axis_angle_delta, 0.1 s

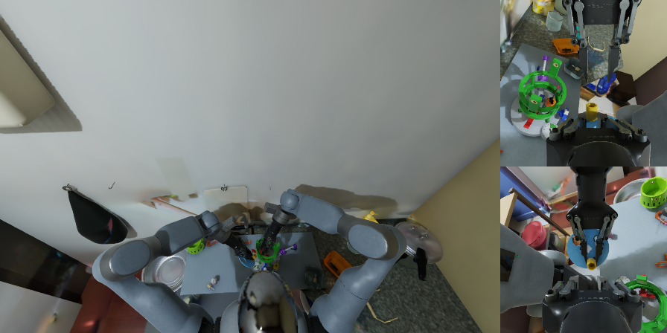R 305 -32 381, -40 43 -81, 90 3 -43, 33. L 293 16 334, -28 -63 -72, -92 -5 40, 20. Camera -41 38 1313, 70 -3 -72, -5 -100 -1

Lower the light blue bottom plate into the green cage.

right gripper: 3.4
left position: -0.1 -0.8 0.5; rotation: 0.30 0.71 -0.64 1.2; gripper: 0.7
